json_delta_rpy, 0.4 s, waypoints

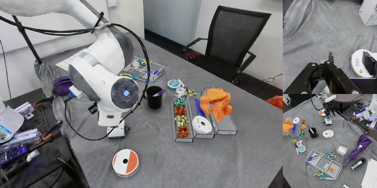R 387 -229 166, 2 75 -66, 97 13 18, 55. Camera 269 -715 621, 40 62 -68, 81 -58 -5

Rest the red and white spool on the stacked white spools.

{"arm": {"position": {"x": -47.1, "y": -137.8, "z": -31.4}, "rotation": {"roll": -1.3, "pitch": -3.4, "yaw": -4.3}, "grip": 0.62}}
